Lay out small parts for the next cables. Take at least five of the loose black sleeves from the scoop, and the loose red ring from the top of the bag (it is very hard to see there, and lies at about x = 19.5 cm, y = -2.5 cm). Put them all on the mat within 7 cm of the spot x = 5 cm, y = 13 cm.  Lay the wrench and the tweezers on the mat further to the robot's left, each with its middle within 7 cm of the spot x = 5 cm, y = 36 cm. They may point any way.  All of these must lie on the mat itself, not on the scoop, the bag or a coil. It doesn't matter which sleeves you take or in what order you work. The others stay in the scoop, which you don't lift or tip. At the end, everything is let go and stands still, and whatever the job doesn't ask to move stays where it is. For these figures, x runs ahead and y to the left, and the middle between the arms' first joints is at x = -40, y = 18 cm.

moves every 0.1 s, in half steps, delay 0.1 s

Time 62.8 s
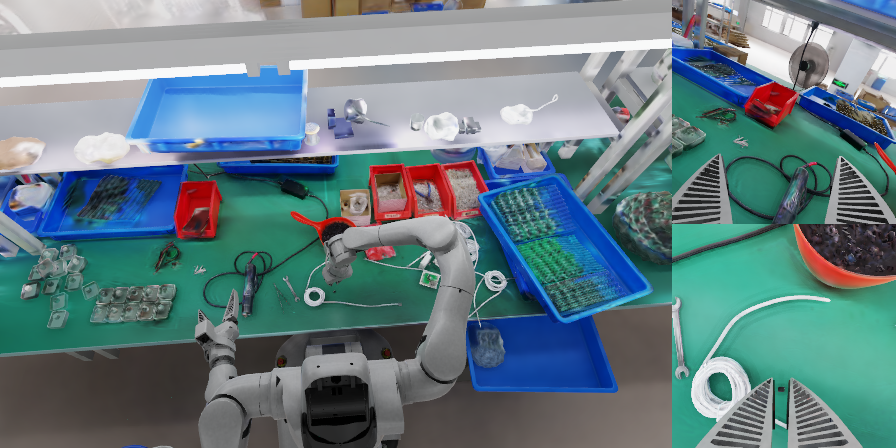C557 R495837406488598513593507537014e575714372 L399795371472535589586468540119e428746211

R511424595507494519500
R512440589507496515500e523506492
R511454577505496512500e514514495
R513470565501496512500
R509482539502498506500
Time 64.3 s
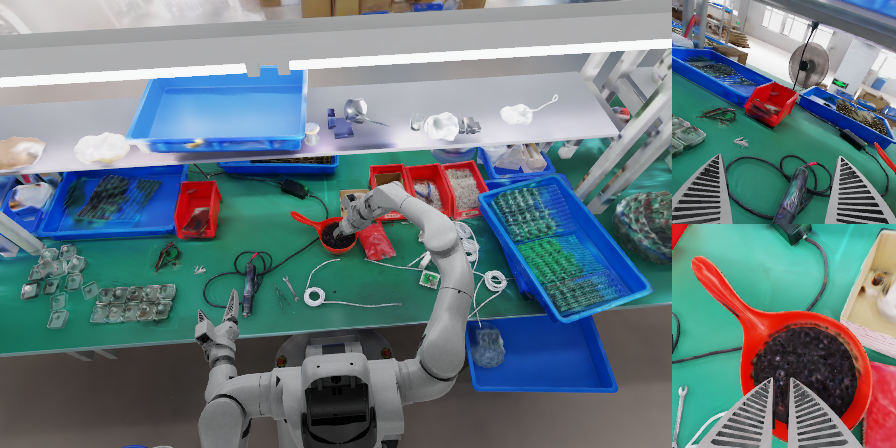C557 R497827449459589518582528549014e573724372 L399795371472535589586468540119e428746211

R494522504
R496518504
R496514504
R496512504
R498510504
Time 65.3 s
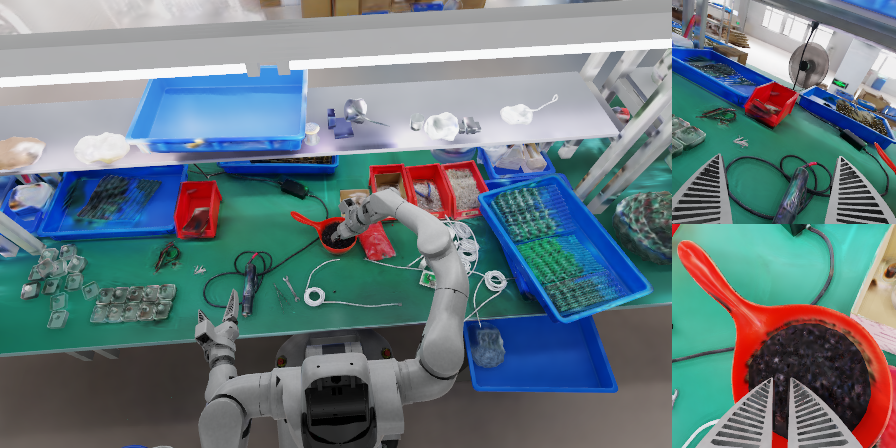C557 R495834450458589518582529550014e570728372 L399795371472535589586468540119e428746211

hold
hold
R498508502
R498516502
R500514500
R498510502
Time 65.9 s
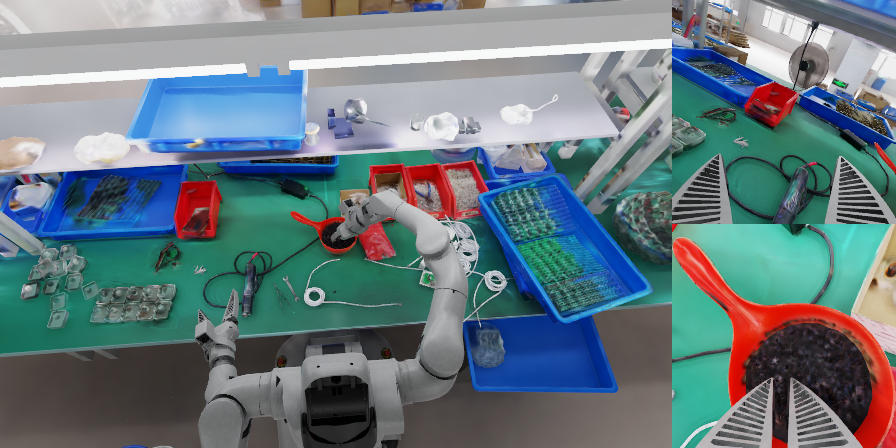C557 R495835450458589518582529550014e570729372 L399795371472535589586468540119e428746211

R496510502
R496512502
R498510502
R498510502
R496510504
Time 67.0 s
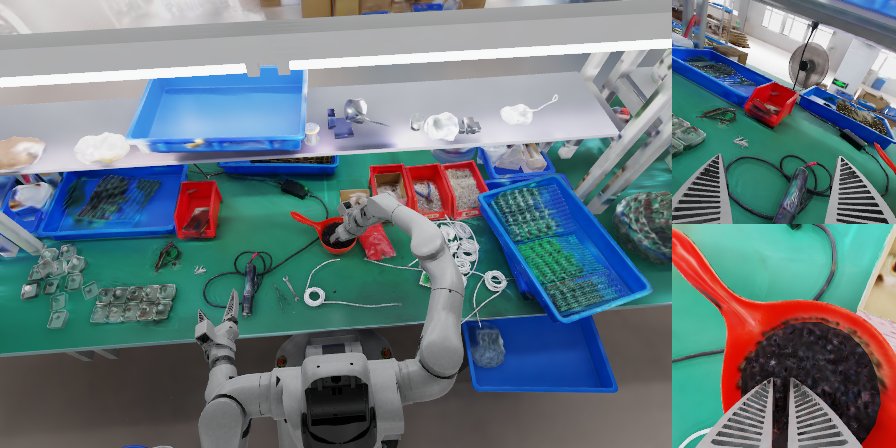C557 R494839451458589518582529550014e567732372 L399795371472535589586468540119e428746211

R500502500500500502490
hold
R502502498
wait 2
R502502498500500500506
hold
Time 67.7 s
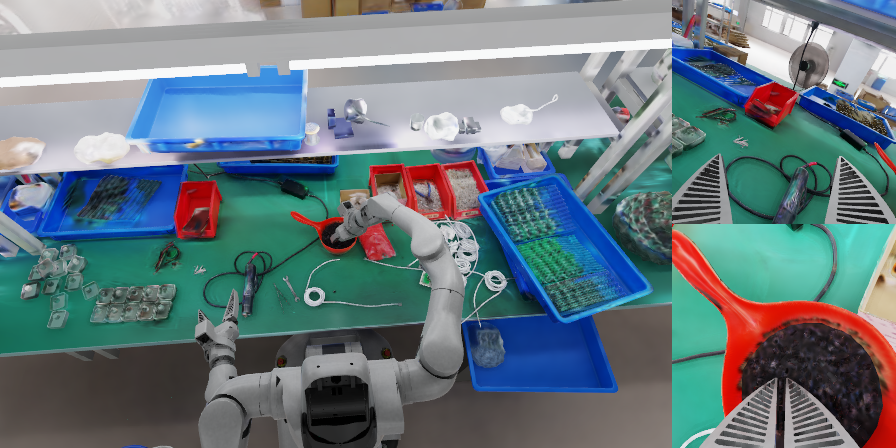C557 R494839451457588518581530550005e568732372 L399795371472535589586468540119e428746211

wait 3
R500490502
R500478502
R510444499
R518414497
R524410468500502494500
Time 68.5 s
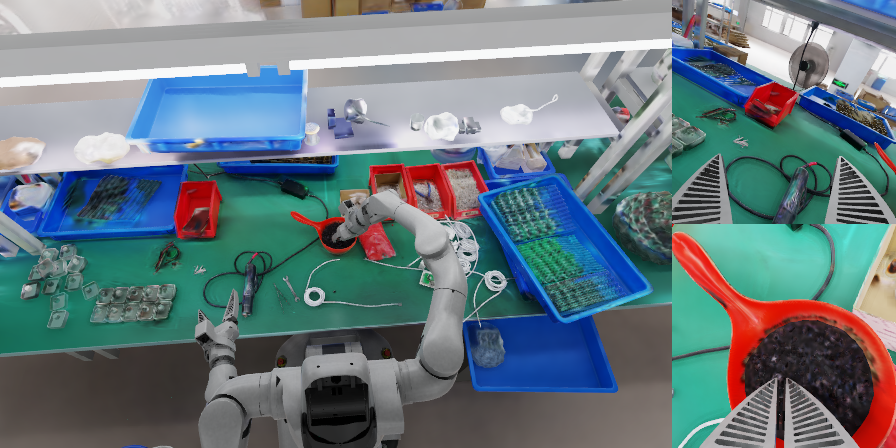C557 R496834449458589517582529550005e571728372 L399795371472535589586468540119e428746211

R525420436499504488500
R513448425499502488500e557470482
R507472432499502488500e539492485
R503494426497502488500
R497496452498502494500
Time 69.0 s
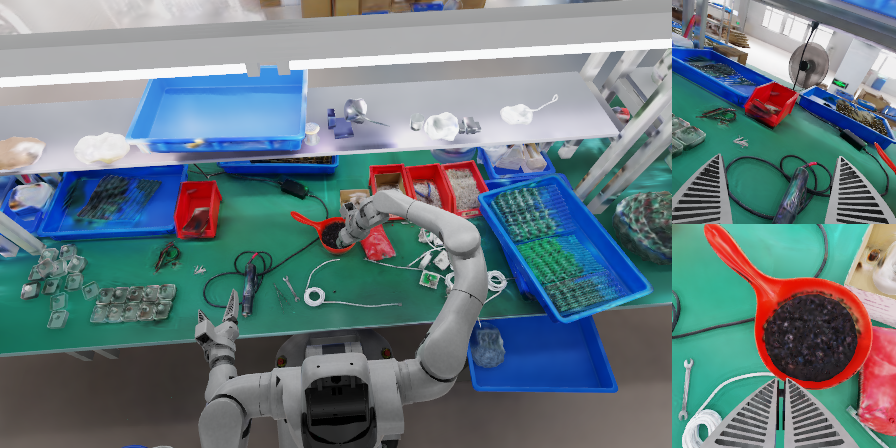C557 R501822435468593517585521548005e583719369 L399795371472535589586468540119e428746211

R495504462498502494500
R500520450499504490500
R496526440499502488500
R495514460498502494500
R495518462498502494500e500514500
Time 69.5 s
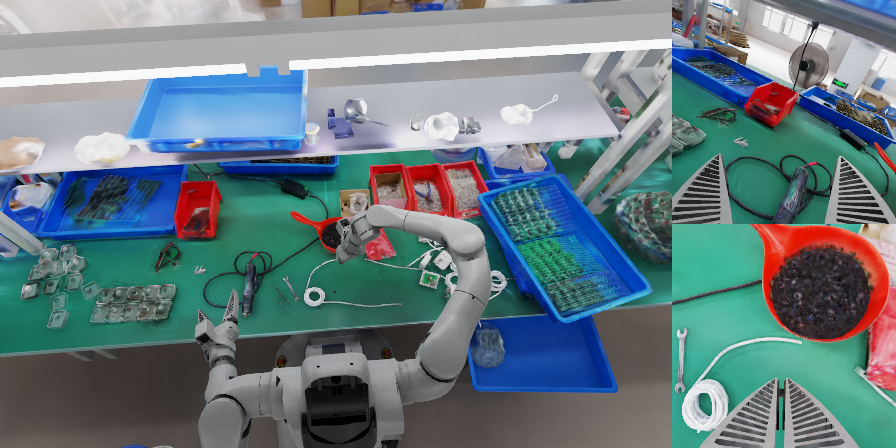C557 R502827419479596515588513546005e586719368 L399795371472535589586468540119e428746211

R495530452499502490500e496516502
R492538439497502490500
R493524459496502494500
R492532467498502494500
R496544472499504492500
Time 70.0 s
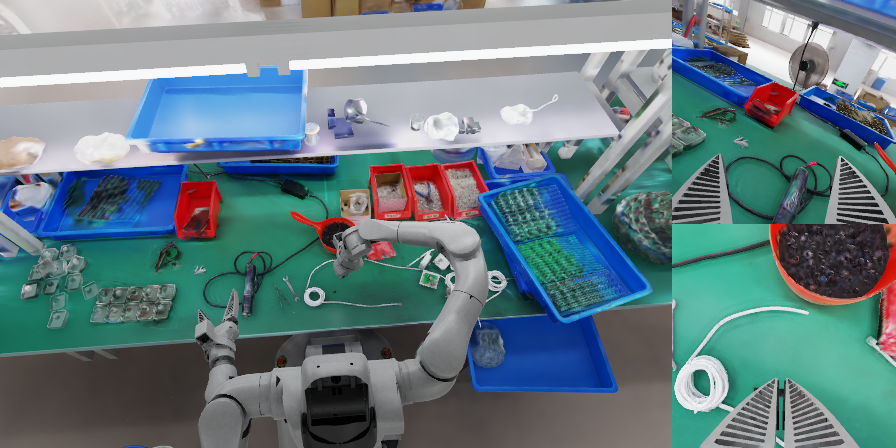C557 R503835409487598514590505544005e584722368 L399795371472535589586468540119e428746211

R494546468497502492500e471498512
R492536475498502494500e471488514
R486516495
R488514499
R492518499e485492507
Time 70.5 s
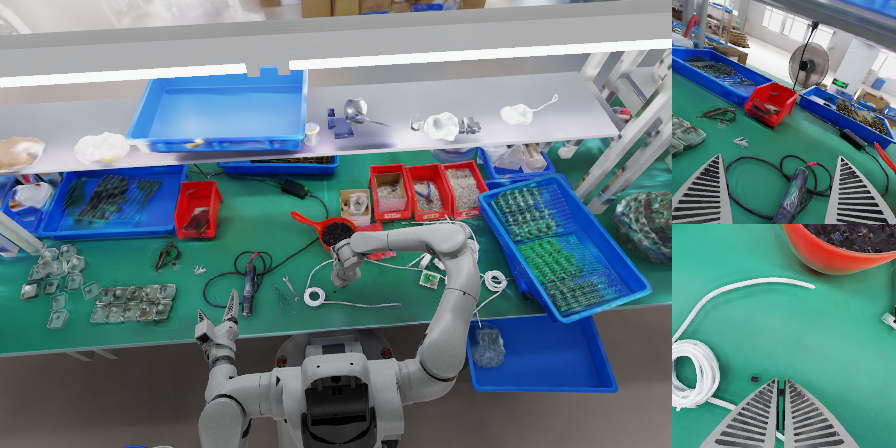C557 R503844403494599513591500542005e580723370 L399795371472535589586468540119e428746211

R494518500e483488507
R489504509
R491504507
R494506506
R494508504e486492505
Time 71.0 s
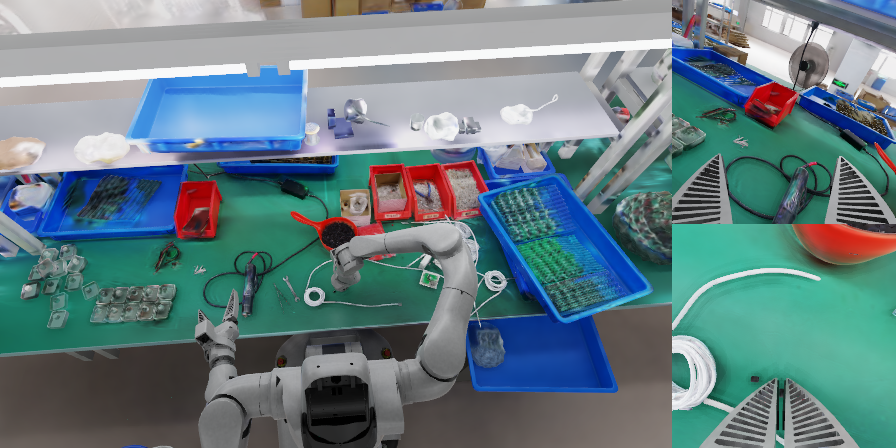C557 R503849402493599512591501542005e578722371 L399795371472535589586468540119e428746211

R494508504e483490507
R489500509
R491498509500500500514
R493498508500500500509
R494496504
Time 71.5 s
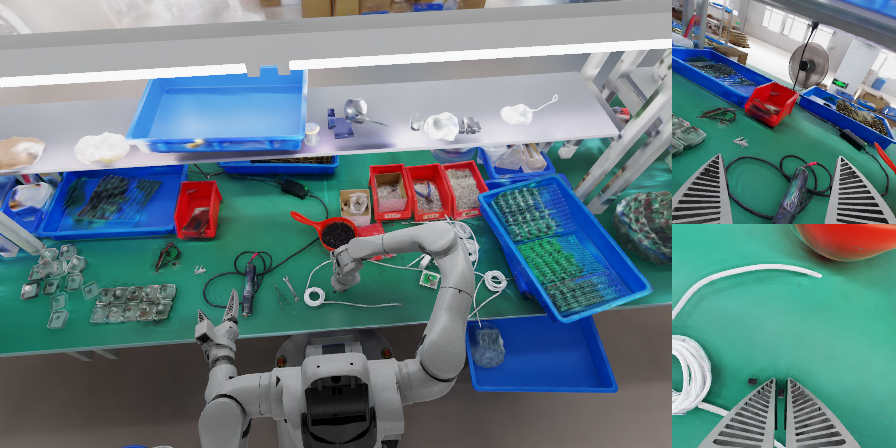C557 R503851402494599513590500543012e576721371 L399795371472535589586468540119e428746211

R494496502
R494496502
R494496502
R494498502
R496498502
R498498502
R498498502
hold
R497460508502498500500
R497422514504494500500
R499408536508482501500
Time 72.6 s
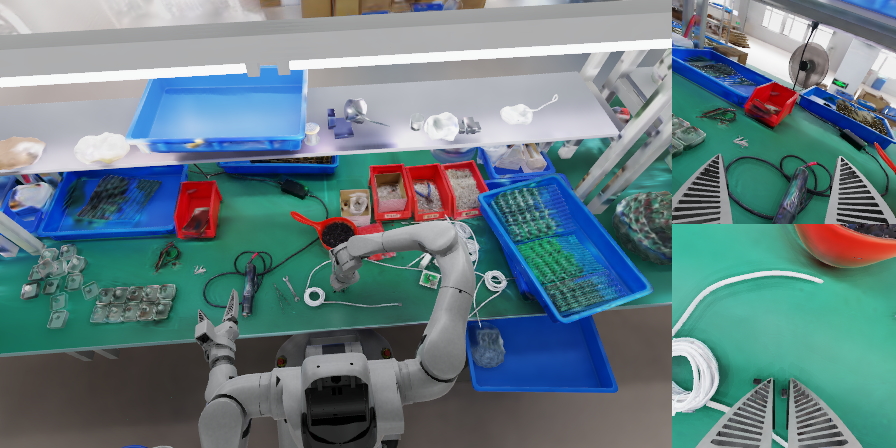C557 R502846403493599513590501544014e576719371 L399795371472535589586468540119e428746211

R502408554512472501500
R501418574514468501500
R502428588514470501500
R501438594514470499500
R501442594514470499500
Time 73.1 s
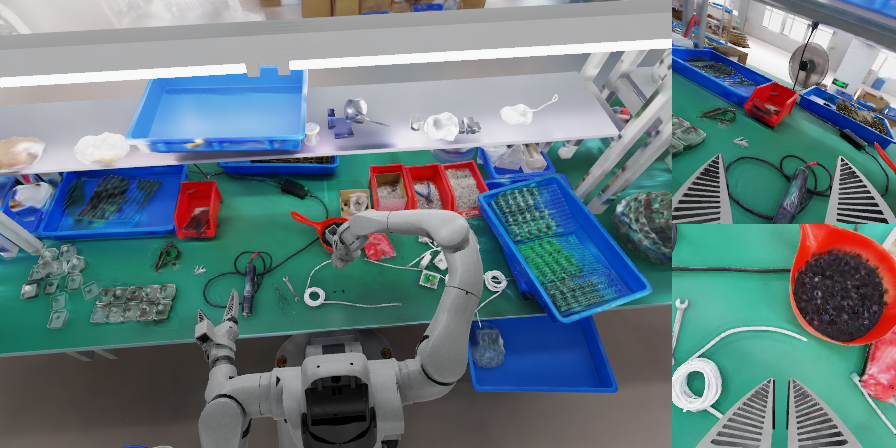C557 R501826419487597521577496564014e577708371 L399795371472535589586468540119e428746211

R500466584512474499500e492512503
R503486576510478499500e490526505
R508508561506480498500
R506512563506480500500
R501514568508480501500
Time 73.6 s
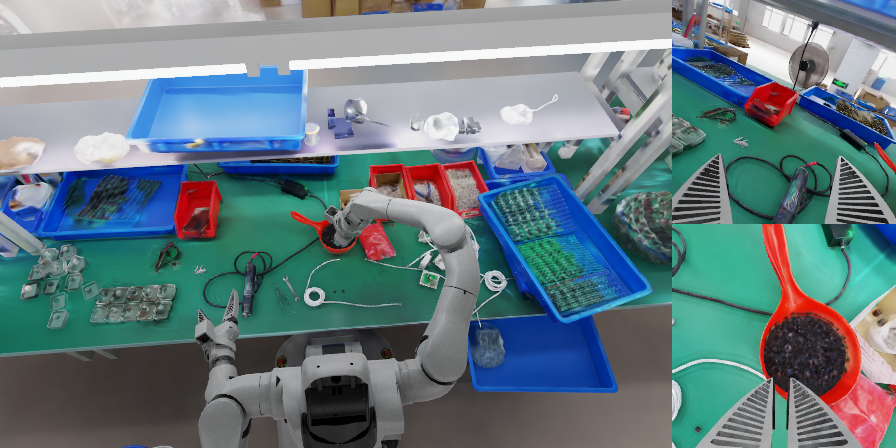C557 R501819440481594527560489579014e574709372 L399795371472535589586468540119e428746211

R505518567508482499500
R502530562508480501500
R498538554508480501500e488542503
R499540542508484501500
R500534528504490500500
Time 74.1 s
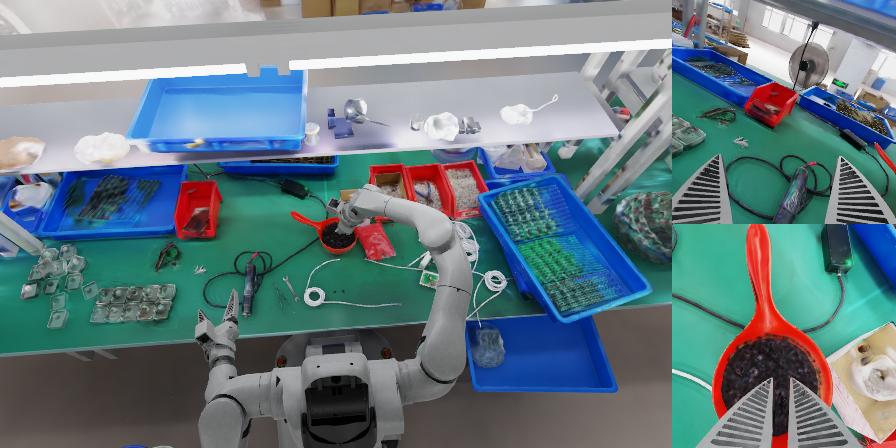C557 R501824457476592531545483587014e570715373 L399795371472535589586468540119e428746211

R501534518502494498500
R499532512
R500532506
R502526506
R504522504500498500500
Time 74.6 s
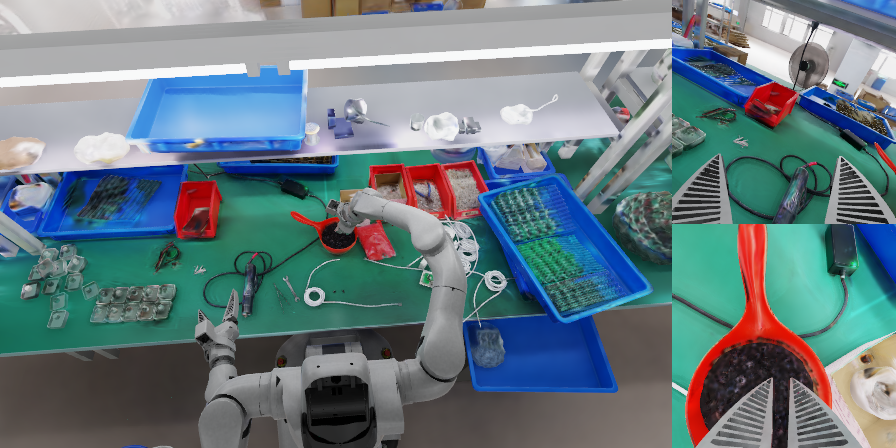C557 R500830461474591531542481589014e567720374 L399795371472535589586468540119e428746211

R504520502
R504518502
R504516502
R504516502
R504516502500498498500
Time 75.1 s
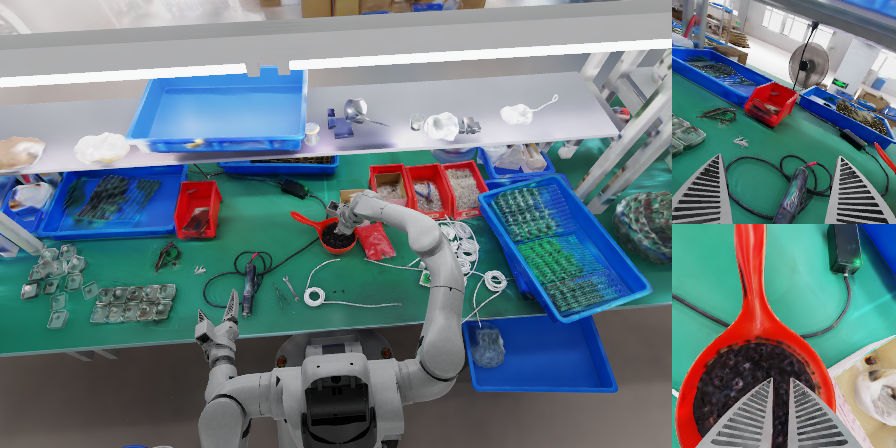C557 R499833462474591531542482589014e566723373 L399795371472535589586468540119e428746211

R504514502
R504508500
R506506500
R506506498
R506506500
R504506500
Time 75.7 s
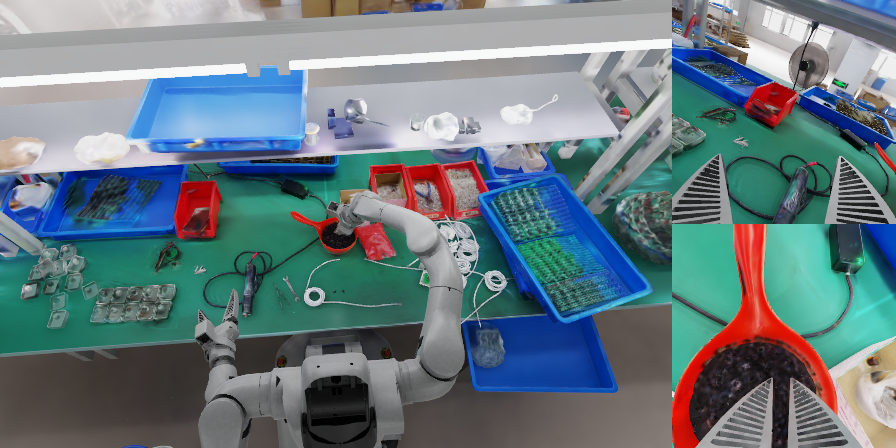C557 R499835462474591531541481589014e565724373 L399795371472535589586468540119e428746211

R504504500
hold
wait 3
R500508500
R500516500
R500514500
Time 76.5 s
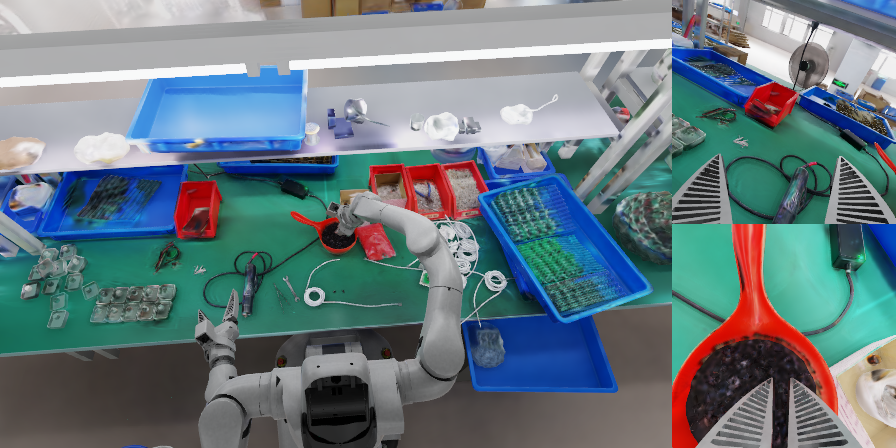C557 R500836462474591531541481589014e565725373 L399795371472535589586468540119e428746211

R498512500
R498510502
R498512502
R498508502
R498508502
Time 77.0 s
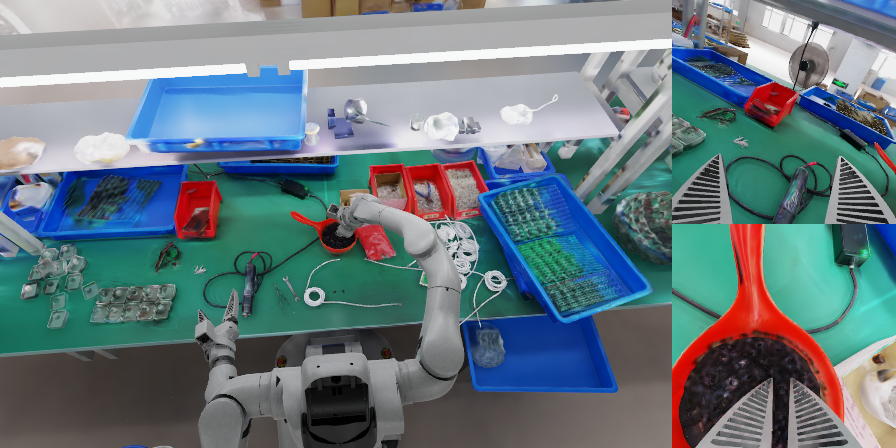C557 R500839463474591531541481589014e564727373 L399795371472535589586468540119e428746211

R498510502
R496510502
R498506502
hold
hold
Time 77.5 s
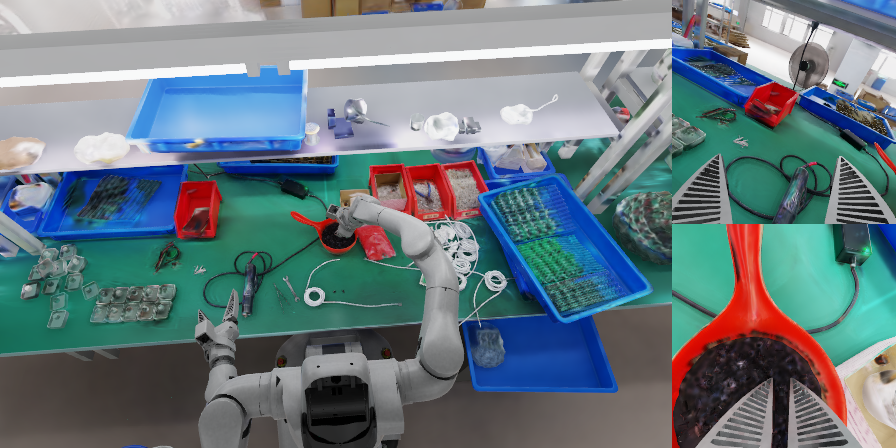C557 R499840463474591531541481589014e563728373 L399795371472535589586468540119e428746211

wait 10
R498502498500500500491
R498502498500500500491
hold
hold
hold
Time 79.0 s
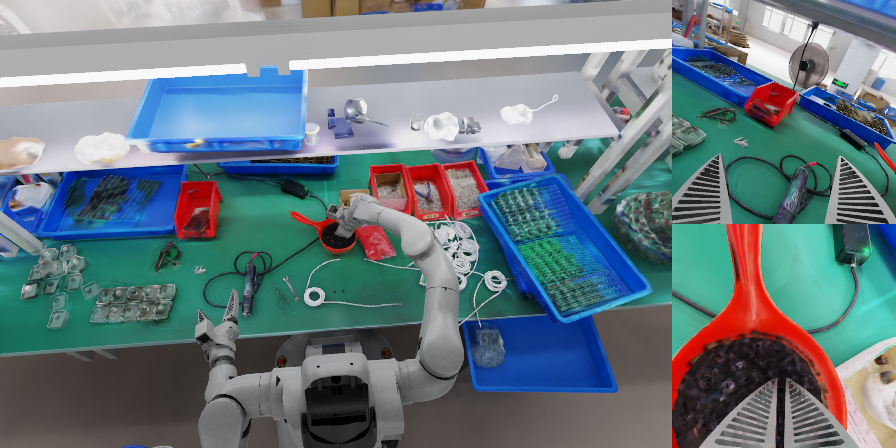C557 R499841463474591531541481589005e563729373 L399795371472535589586468540119e428746211

hold
R500502498500500500506
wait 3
R498488500
R498478502
R505448490
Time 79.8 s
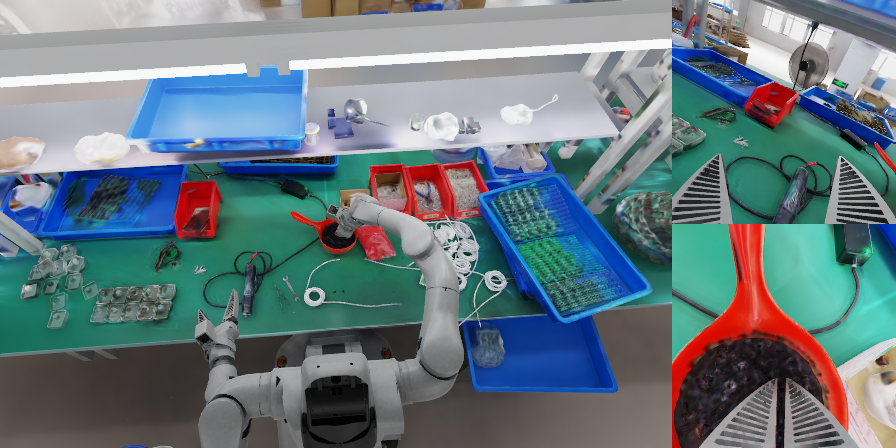C557 R499840463474591531541481589005e564727373 L399795371472535589586468540119e428746211

R511424481
R514426467500500498500
R513442455498500496500
R512450447498500496500
R512462445498500494500e535478490
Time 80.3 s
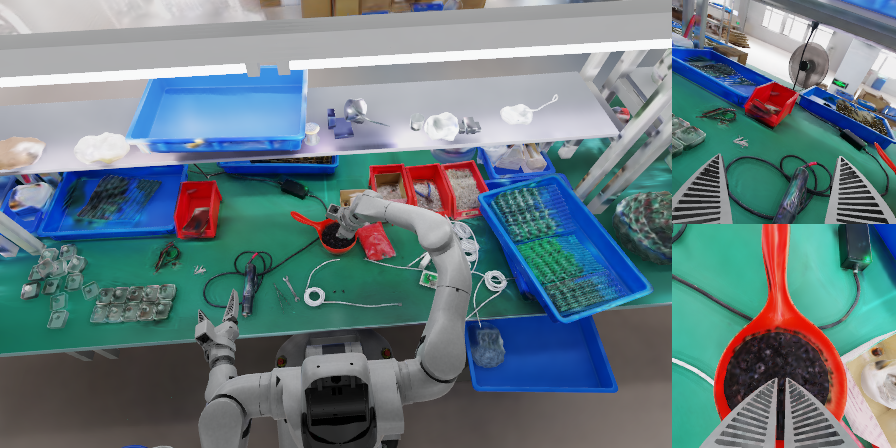C557 R501829454475593529540483590005e571717373 L399795371472535589586468540119e428746211

R514472439496500494500e529488492
R519486433495500492500
R511488463496500496500
R508490467498498496500
R514498447496500494500
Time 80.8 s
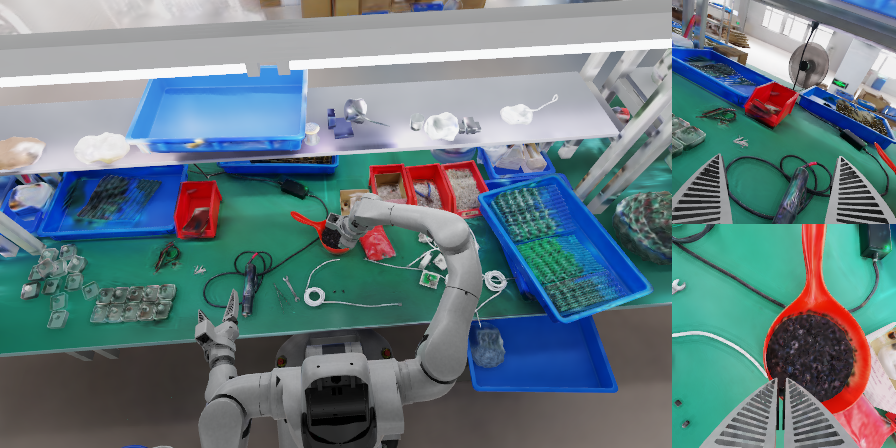C557 R503824438480595525538484591005e577712371 L399795371472535589586468540119e428746211

R515500435495500492500
R514508439495498492500
R512520443496498494500e512520497
R514528443494500494500e512528497
R513524461494500496500
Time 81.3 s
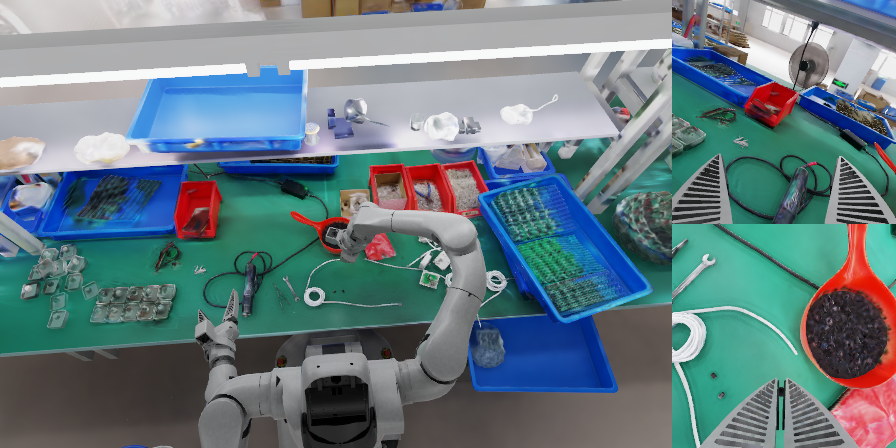C557 R507827422486597520536487592005e580713370 L399795371472535589586468540119e428746211

R509522465496500496500
R509528455496500494500
R512538441495498492500
R511524465496498494500
R506530476496498496500
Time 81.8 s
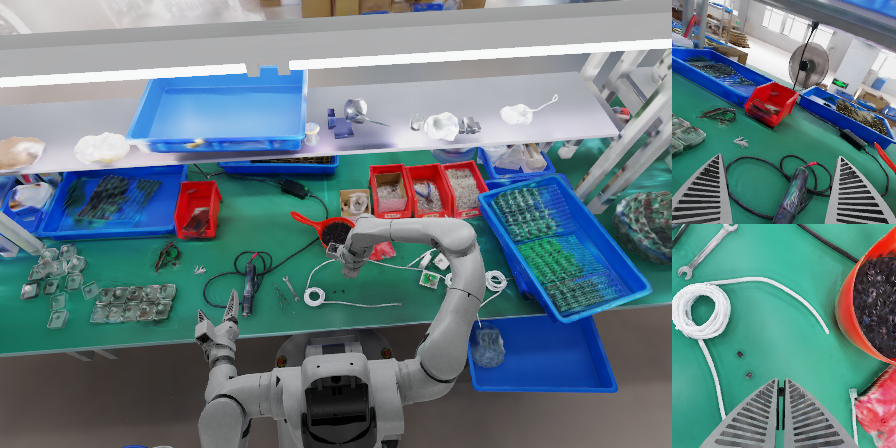C557 R509835409491598515536489593005e581717370 L399795371472535589586468540119e428746211

R508542478
R508544478498500496500
R503534482
R501526488498500498500
R500522494
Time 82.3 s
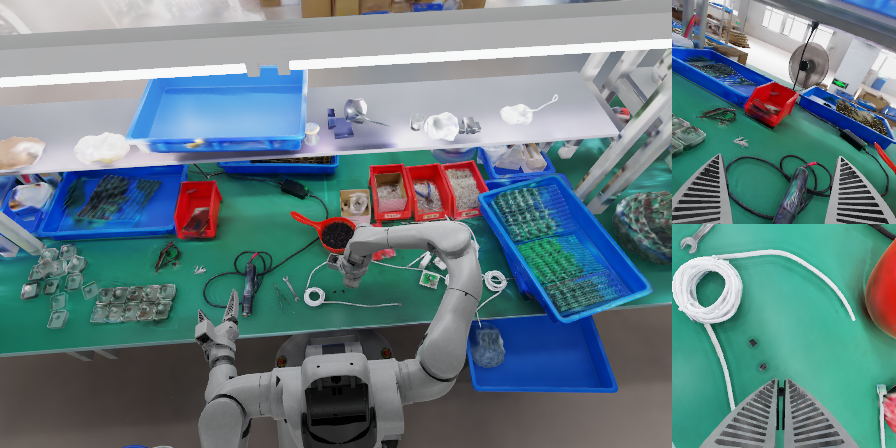C557 R511843403493599513535490593005e580722370 L399795371472535589586468540119e428746211

R500520500
R500518504
R500514506
R499510508
R501510508
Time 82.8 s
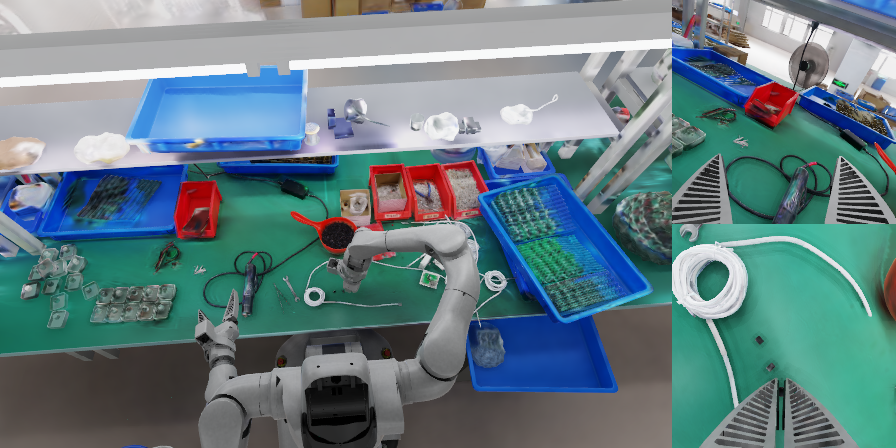C557 R511848401494599511535492593005e579724370 L399795371472535589586468540119e428746211

R501510508
R501510508
R501506508
R501502508502500500514
R501500510502500500510
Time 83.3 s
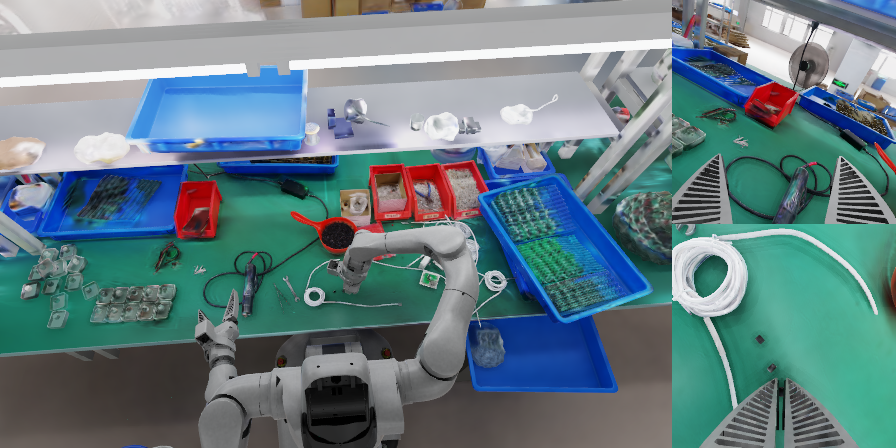C557 R511850401494599511535492593007e579726370 L399795371472535589586468540119e428746211

R499500508502500500505
R501500508
R501500510
R501498508
R500498504
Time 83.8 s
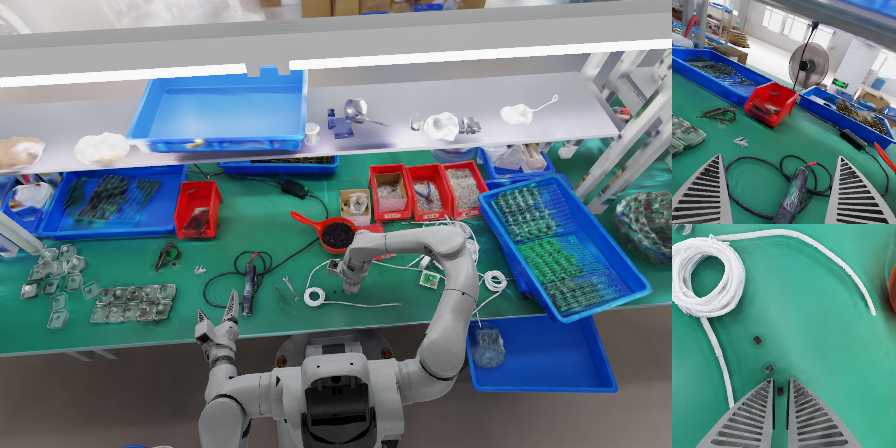C557 R511850402494599512534491593014e579725370 L399795371472535589586468540119e428746211

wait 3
R498462506
R497424512502500502500
R493406536506496506500
R492408552507494511500
R489420571509494513500
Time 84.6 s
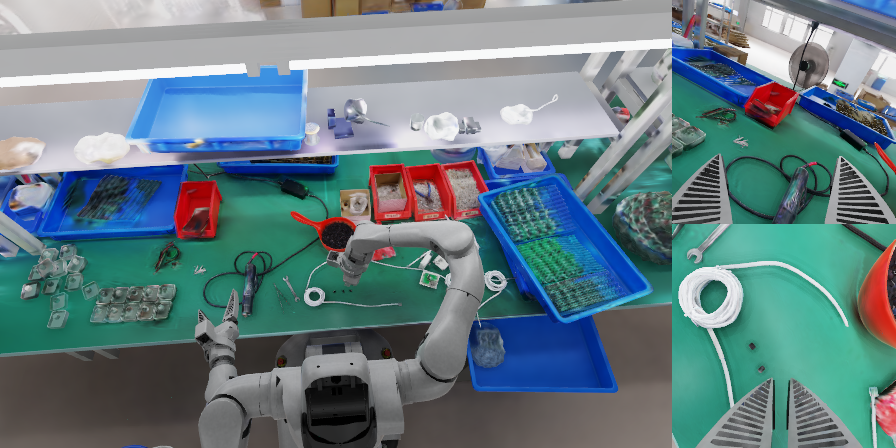C557 R509837407490599514533490594014e581719370 L399795371472535589586468540119e428746211

R488430581509494511500
R483436591509496513500
R481438593509496513500e504492498
R484458587507496511500e498506500
R489484571505496508500
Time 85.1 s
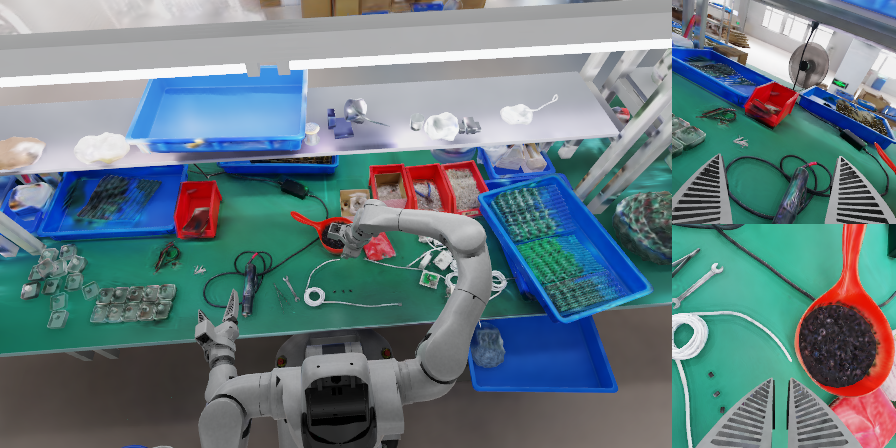C557 R506821428479596521529485595014e584713369 L399795371472535589586468540119e428746211

R488496561503496508500
R493504564503496508500
R501512568505496508500
R503514564505498508500
R504528558503498508500
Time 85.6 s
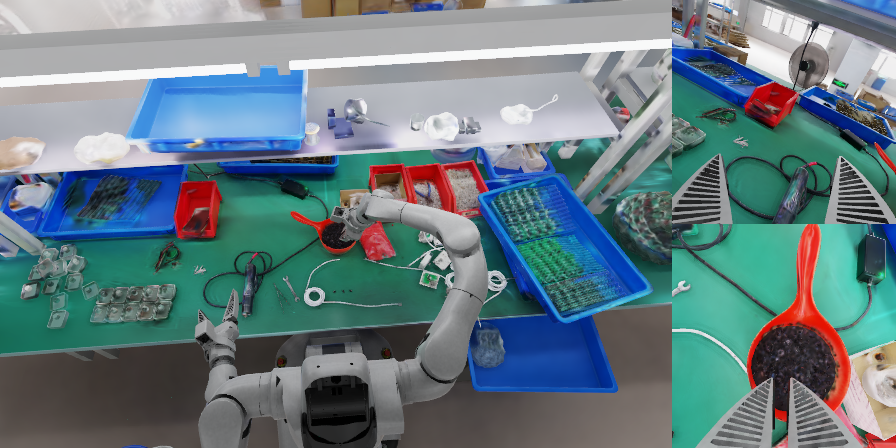C557 R504820447471592525527483595014e582716369 L399795371472535589586468540119e428746211

R504540550503496508500e492548499
R503540538504496506500e492548499
R502532524
R499530514500500504500
R493528508
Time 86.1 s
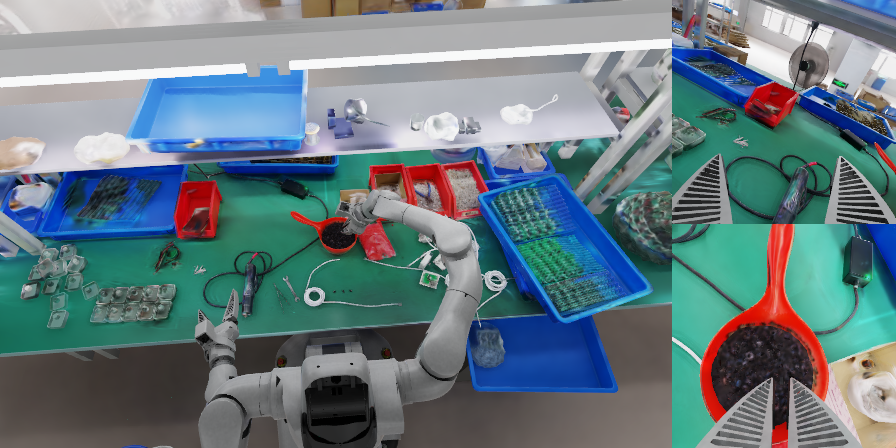C557 R506827457467590527526481595014e580724370 L399795371472535589586468540119e428746211

R496526504
R496520504
R496518502
R496514500
R496512500
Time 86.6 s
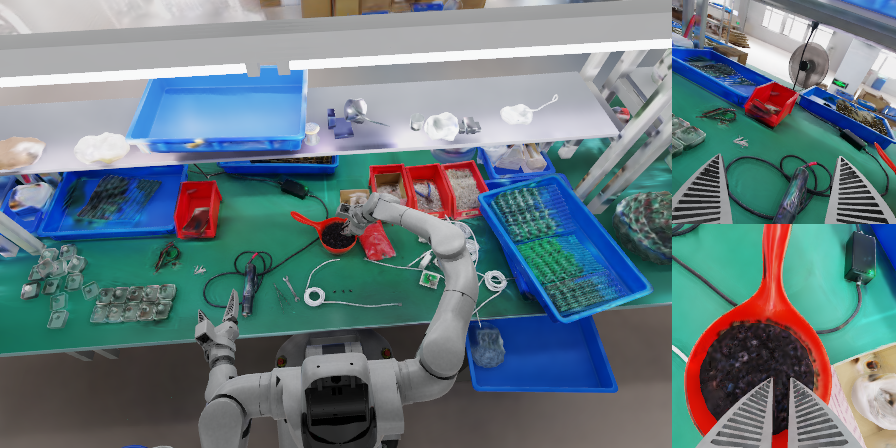C557 R505832460465590528526481595014e578728370 L399795371472535589586468540119e428746211

R496512500
R498514500
R498512500
R498508500
R498504498
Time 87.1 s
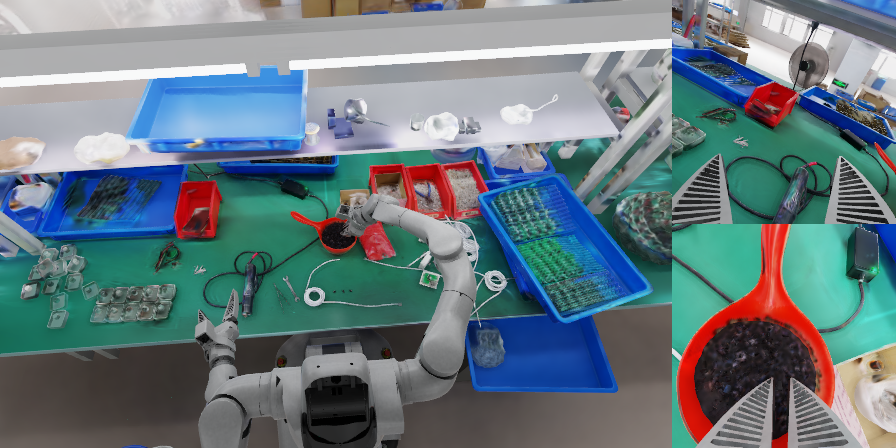C557 R505835460465590528526481595014e577730370 L399795371472535589586468540119e428746211

hold
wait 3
R496510498
R496516498500498500500
R498512500
R498512500
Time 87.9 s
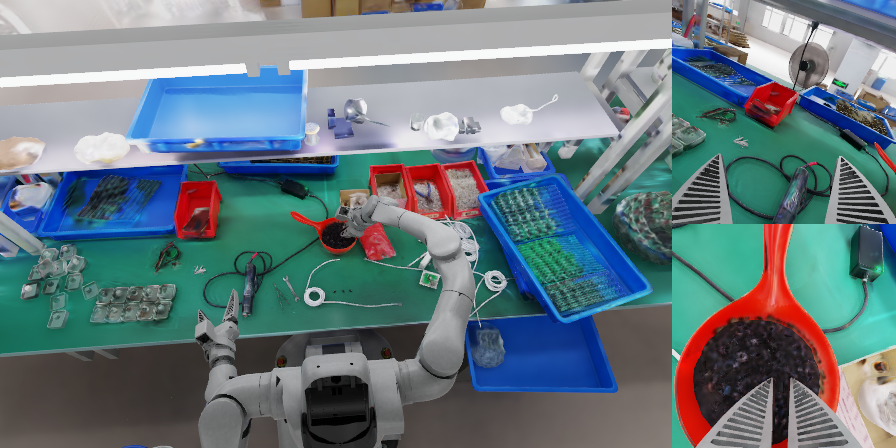C557 R504837460465590527525481595014e576731370 L399795371472535589586468540119e428746211

R498514502
R498514502
R500510500
R498510500
R498510502
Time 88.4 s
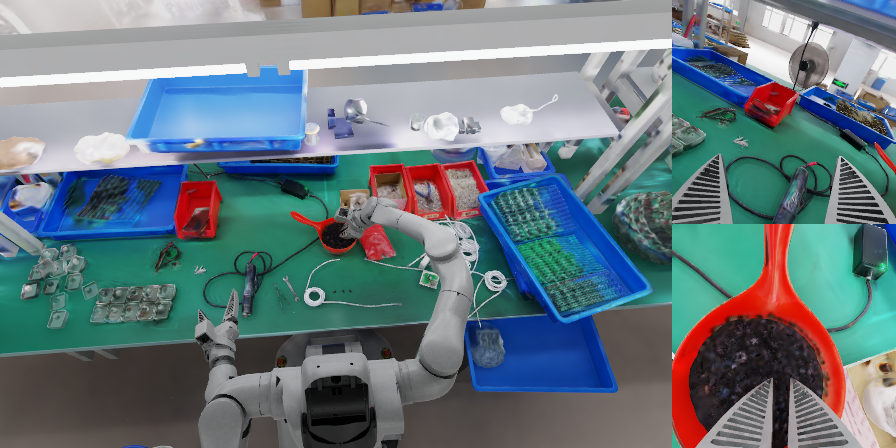C557 R504839460465590527525481595014e575733370 L399795371472535589586468540119e428746211

R498510502
R498506502
hold
hold
hold
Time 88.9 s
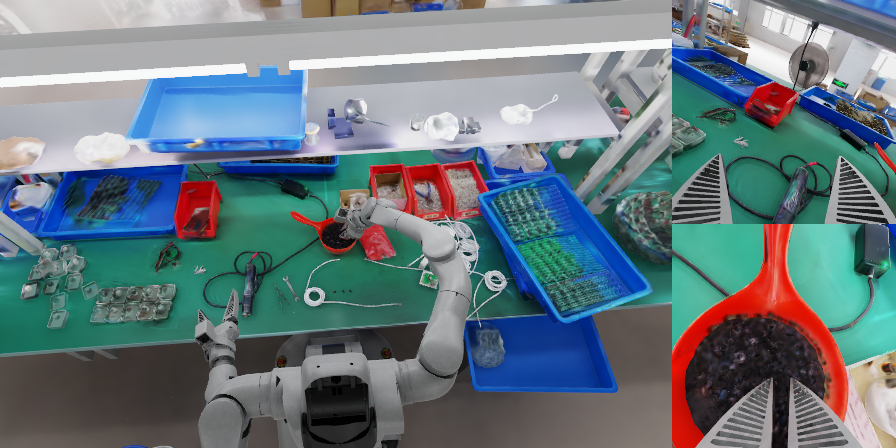C557 R504841461465590527525481595014e574734370 L399795371472535589586468540119e428746211

hold
R500502500500500500491
R500502500500500500491
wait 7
R500488502
R500476504
R501446490
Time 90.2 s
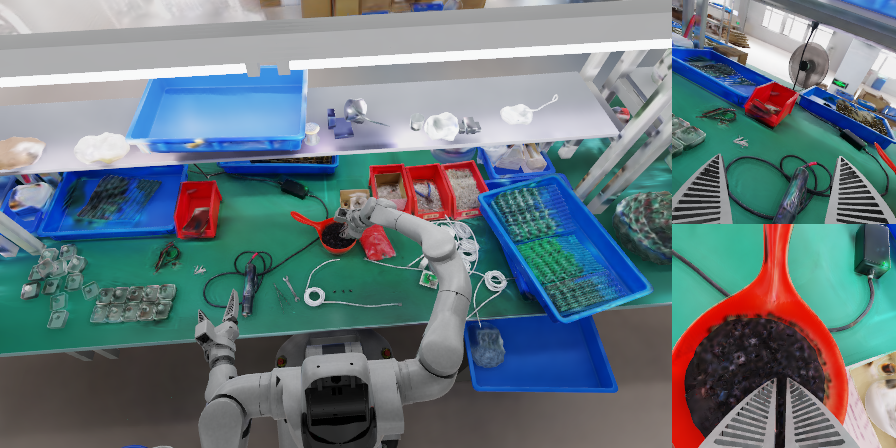C557 R503840461465590527525481595007e574733370 L399795371472535589586468540119e428746211

R502420474
R493426457498500498500
R484446447496502494500
R478458438497502492500
R487472461e504490500
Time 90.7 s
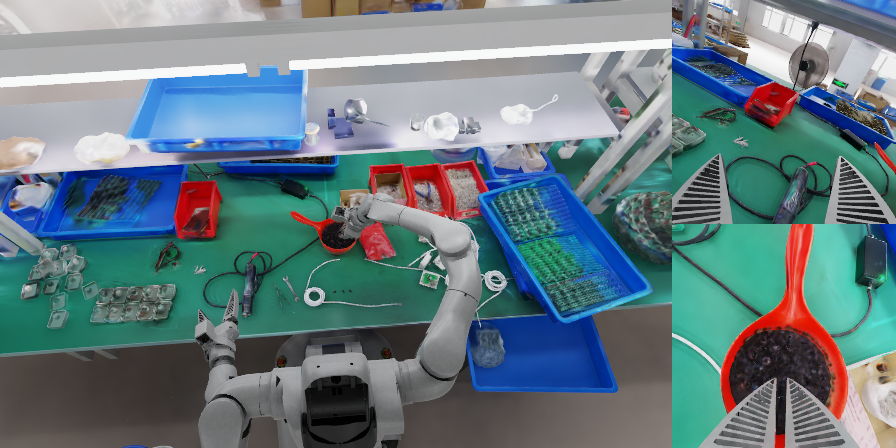C557 R502827451468591525525482595007e579724370 L399795371472535589586468540119e428746211

R487482457496500494500e498498502
R488494437493502489500
R477492424491502489500
R481490451494500494500
R487502451496500494500
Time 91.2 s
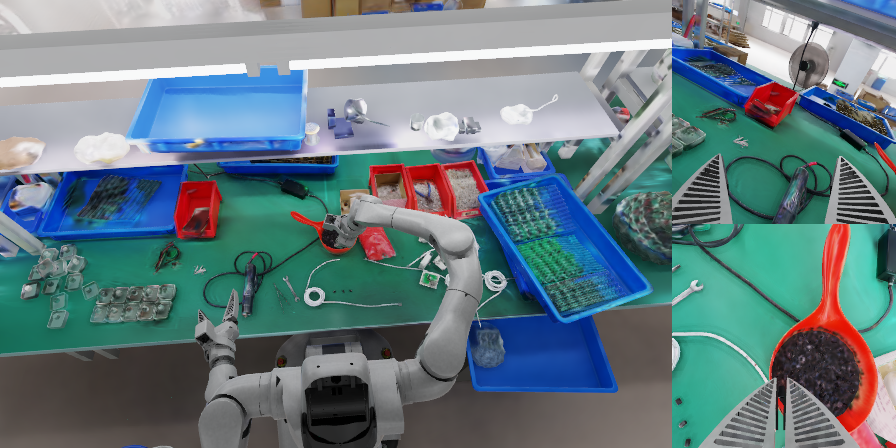C557 R499824438475594522526484595007e578721371 L399795371472535589586468540119e428746211

R488512437495502492500
R486520421493500489500
R490514447495500492500
R491526453495500492500
R490540447493500491500
